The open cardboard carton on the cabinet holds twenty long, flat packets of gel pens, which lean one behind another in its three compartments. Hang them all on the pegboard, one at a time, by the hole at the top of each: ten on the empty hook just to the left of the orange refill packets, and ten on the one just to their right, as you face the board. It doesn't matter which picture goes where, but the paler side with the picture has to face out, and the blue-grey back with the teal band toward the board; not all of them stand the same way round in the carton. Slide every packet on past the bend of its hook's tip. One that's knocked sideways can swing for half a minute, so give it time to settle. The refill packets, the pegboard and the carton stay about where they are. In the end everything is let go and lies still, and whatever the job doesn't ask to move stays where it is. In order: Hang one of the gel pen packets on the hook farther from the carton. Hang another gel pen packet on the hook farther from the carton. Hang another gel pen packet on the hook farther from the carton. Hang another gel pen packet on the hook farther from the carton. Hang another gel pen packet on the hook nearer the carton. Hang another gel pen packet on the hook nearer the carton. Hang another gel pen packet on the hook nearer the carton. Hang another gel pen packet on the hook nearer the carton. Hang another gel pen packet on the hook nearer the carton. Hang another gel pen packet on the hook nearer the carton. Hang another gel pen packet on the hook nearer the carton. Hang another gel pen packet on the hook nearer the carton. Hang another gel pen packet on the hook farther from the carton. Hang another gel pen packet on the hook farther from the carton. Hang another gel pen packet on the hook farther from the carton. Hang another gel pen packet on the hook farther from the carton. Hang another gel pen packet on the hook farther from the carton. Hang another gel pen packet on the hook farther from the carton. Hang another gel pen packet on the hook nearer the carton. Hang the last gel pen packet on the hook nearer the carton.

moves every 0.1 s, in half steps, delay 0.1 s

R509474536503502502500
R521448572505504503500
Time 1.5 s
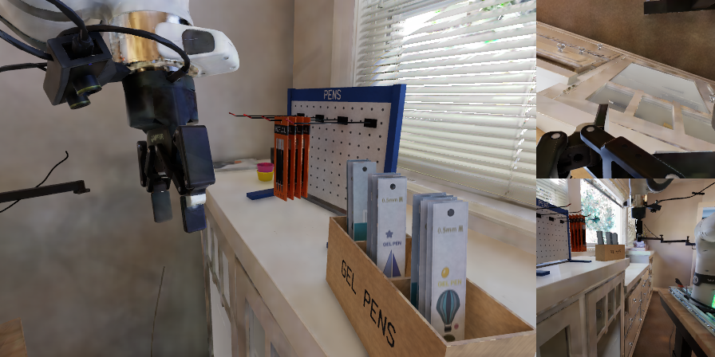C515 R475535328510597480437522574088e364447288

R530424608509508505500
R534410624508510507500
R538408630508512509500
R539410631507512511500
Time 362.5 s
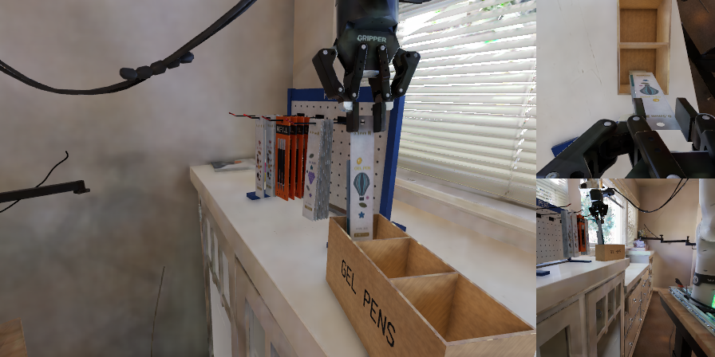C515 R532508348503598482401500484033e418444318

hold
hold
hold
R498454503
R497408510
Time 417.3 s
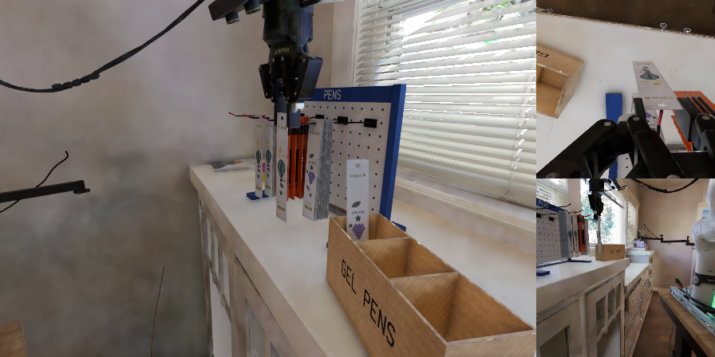C515 R507509372500600500449500586033e403440312

R503500502
R510500506
R516500509
R517500510
R517500510
R517500510
R517500510
R517500510
R516500509
R512500507
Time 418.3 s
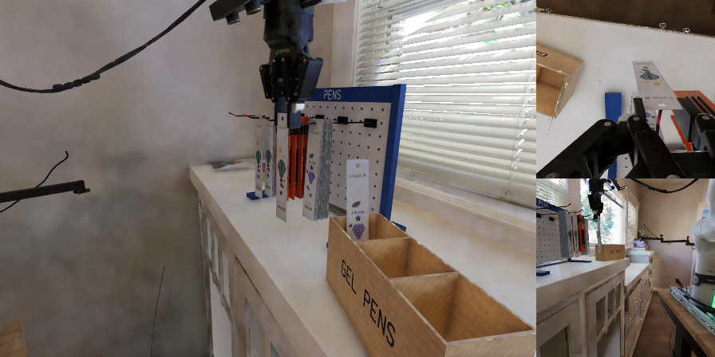C515 R508509373500600500449500586033e404440312

R508500502
hold
hold
R498496496
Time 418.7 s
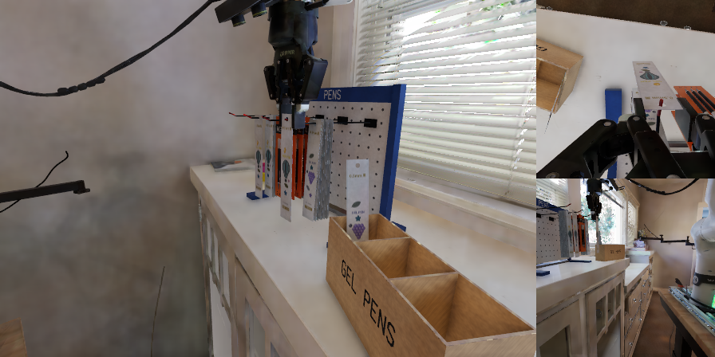C515 R510509374500600500449501586033e405440313

R497496498
R497496498
R497496498
R497496498
R497496498
R497496498
R497496498
R497496498
R497496498
R497498498
R498498499
R498498499
hold
R503502502
R510508506
R516510509
R522514513
R529514517
R535516520
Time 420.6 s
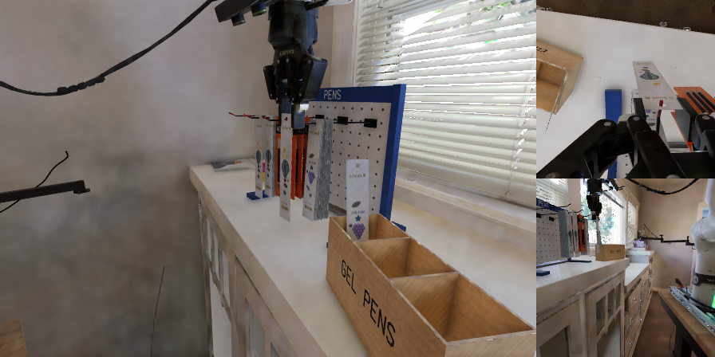C515 R509509374500600500449500586033e405440314

R538516522
R540514523
R541512521
R541510521
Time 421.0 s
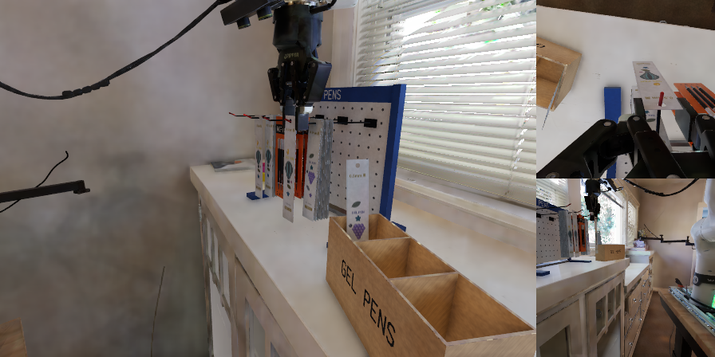C515 R511510375499600500449500586033e407441315

R537508519
R534506517
R534506517
R534506517
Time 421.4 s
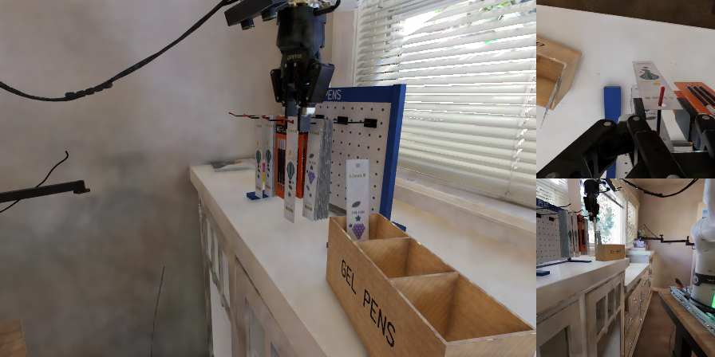C515 R512511375498600499449500586033e408441316

R534506517
R534506517
R534506517
R534506517
R534506517
R534506517502500497517
R534506517502500497517
R534506517502500497517
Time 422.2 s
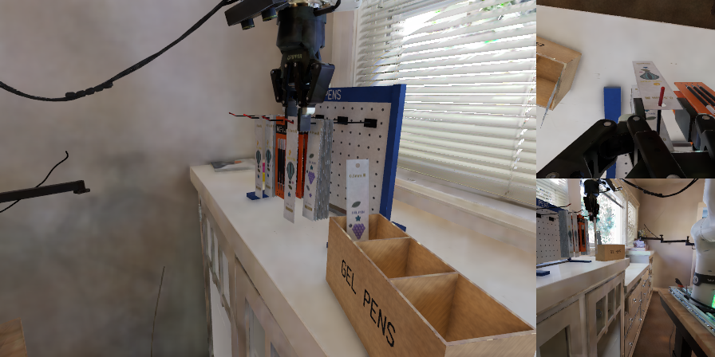C515 R512510376499600499449500586040e409441317

R529512514501500498509
R520520509
R510518506
R503512502
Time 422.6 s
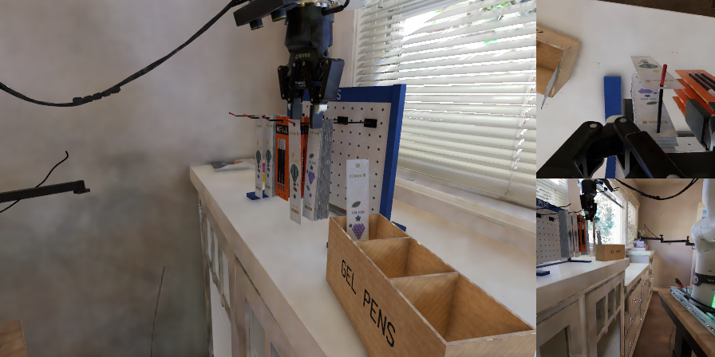C515 R516511378500600500449500586049e411442318

hold
R495496497
R495494497
R495496497
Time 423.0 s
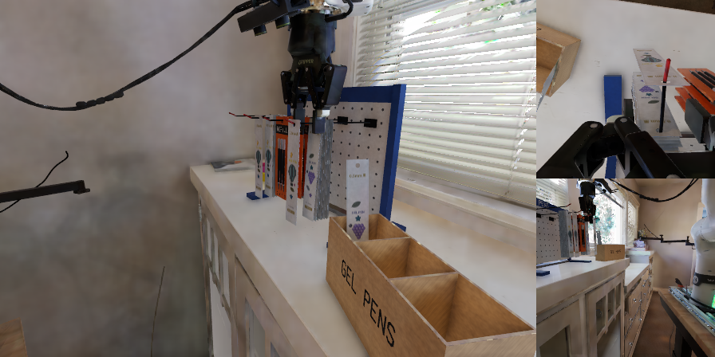C515 R517512378500600500449500586049e412442319

R493496496
R492478498
R492458498
R492432498
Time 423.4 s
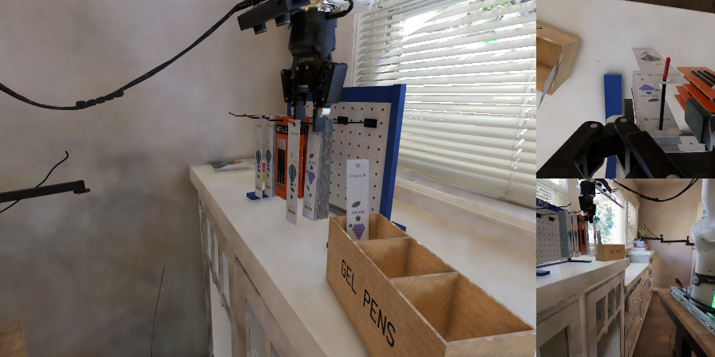C515 R517510378500600500449500586049e412442319

R490416497
R504434486496482502521
R516462477493466505521
R528488468490456506519
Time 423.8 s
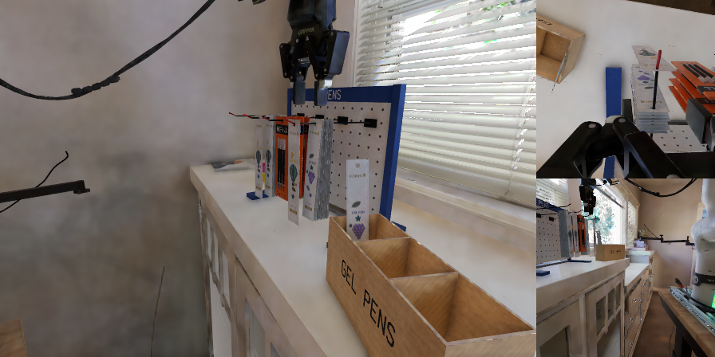C515 R517499377501600501443500582060e412442319

R537504464487450506510
R544508463487448506500
R546508464485446505500
R547506463484446504500
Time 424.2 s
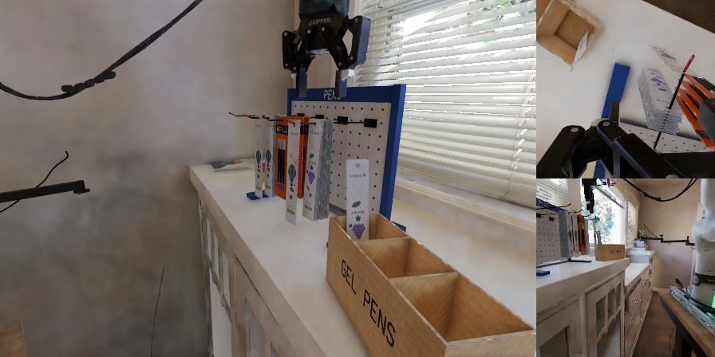C515 R522499372499600499423500564070e415443320

R546504460484446504500
R544506456482446503500
R542508455482446503500
R539514453482446503500
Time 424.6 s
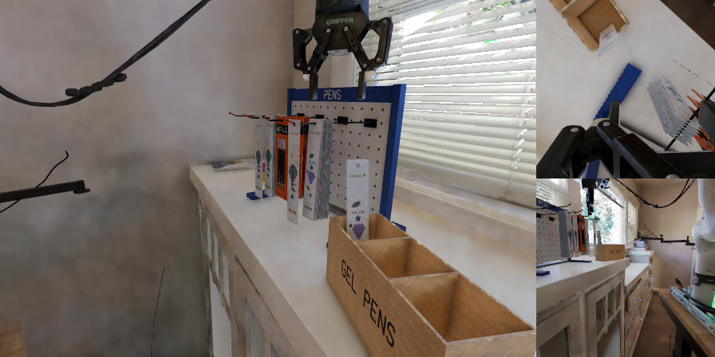C515 R527500367499600495409501541070e419445322

R535518451482446503500
R527526449482446503500
R522534446482446503500
R513550443483444502500
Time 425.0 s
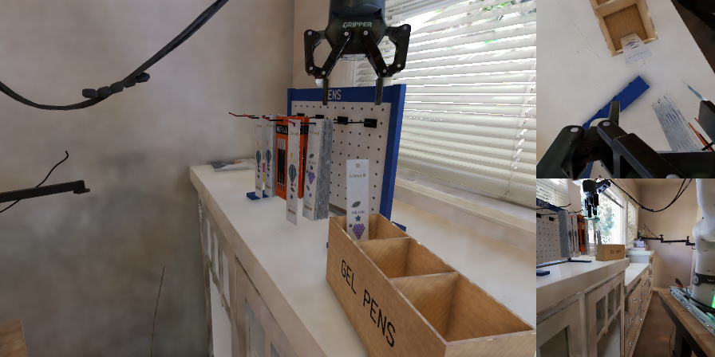C515 R531503361499599490401501514070e421446322

R505564440484444500500
R498554455487460499500
R493554461489472498500
R489550468492480498500
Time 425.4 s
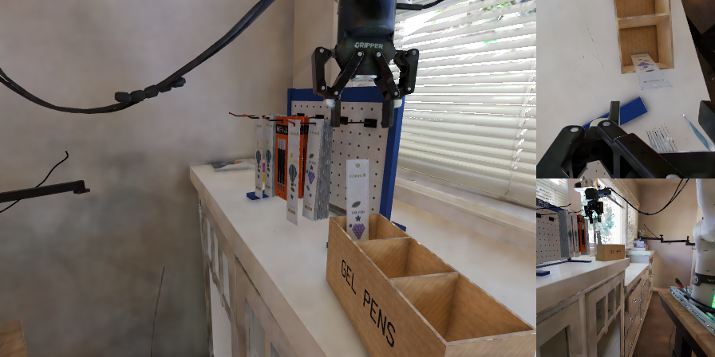C515 R533511355500599485400499492070e421446321

R489548471493484496500
R490540473493488496500
R491536476493492496500
R493530480494494494500
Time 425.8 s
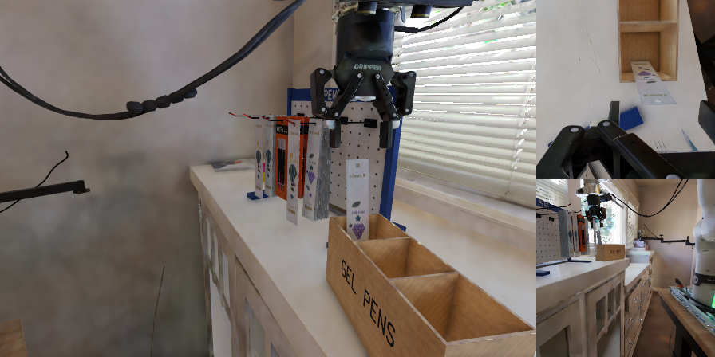C515 R532517353500599485401498486070e420445320

R495526481496496495500
R497524482496496495500
R496522484495496497500
R496522484495498497500
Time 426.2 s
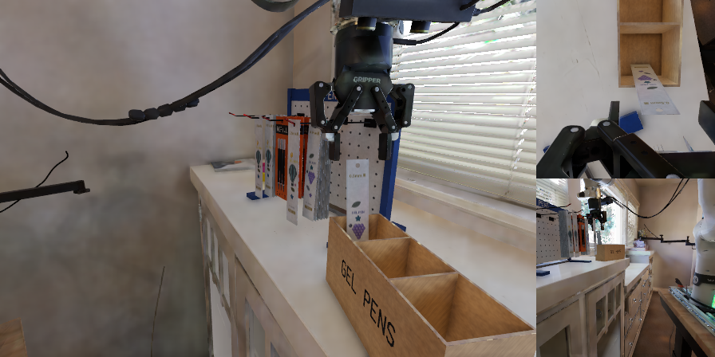C515 R532521352501599485401499485070e419445320

R495520485493498496500
R496516486494498494500
R498510487494498494500
R498506487496498495500
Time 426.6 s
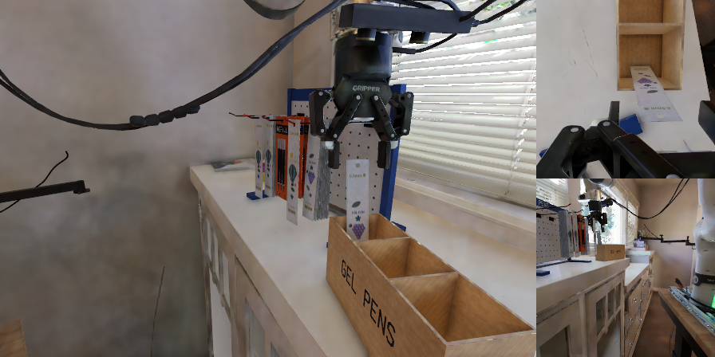C515 R532523352501599485401498485070e419445320

R496502486496498495500
R496502486496498495500
R495502488495498497500
R496502491495498497500
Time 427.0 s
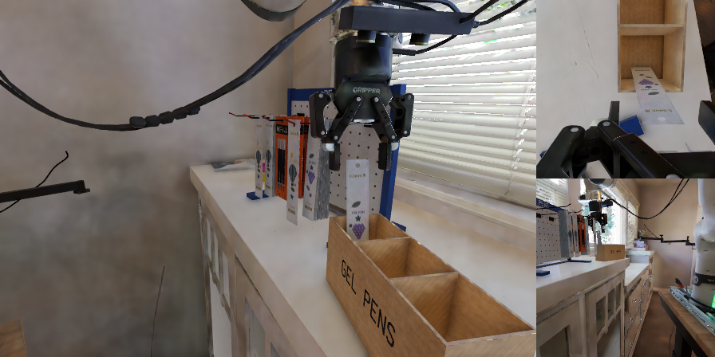C515 R532524351502599484401499484070e419444319

R496500495
hold
hold
R500500504
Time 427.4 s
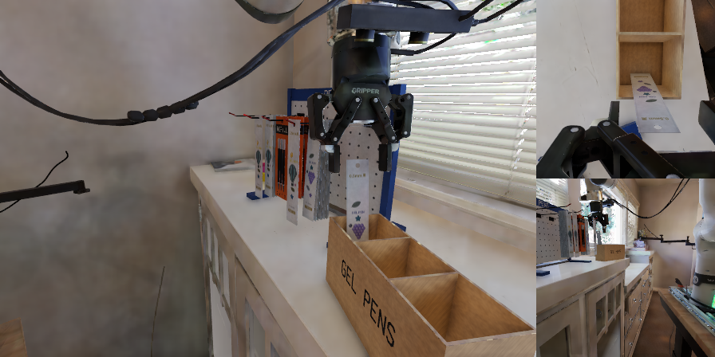C515 R531524350503598483401500483070e418444319

R500500504
hold
hold
hold
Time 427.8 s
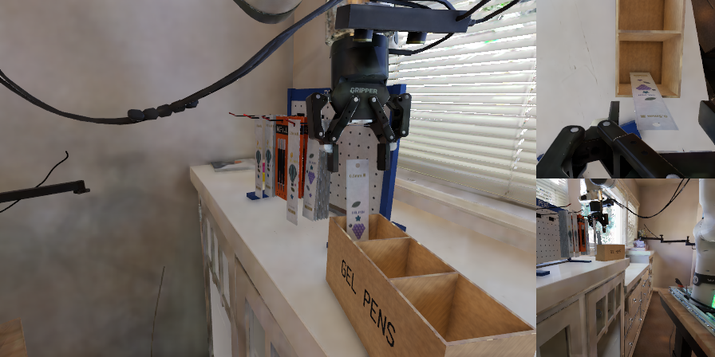C515 R531524350503598483401500483070e418444319

hold
R502500501500502500460
R502500501500502500460
R502500501500502500460
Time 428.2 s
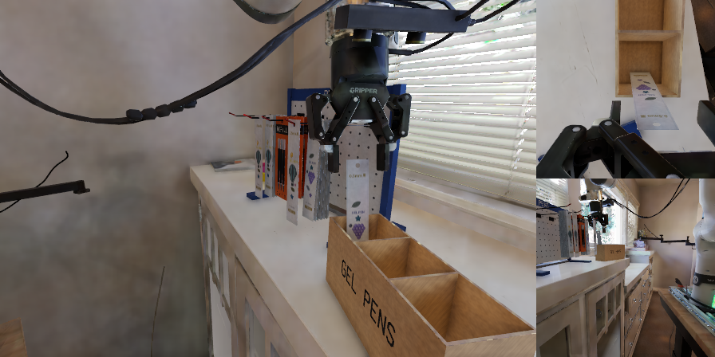C515 R531524350503598483401500484059e418444319

R502500501500500500460
R502500501500500500470
R502500501500500500479
R502500501500500500486
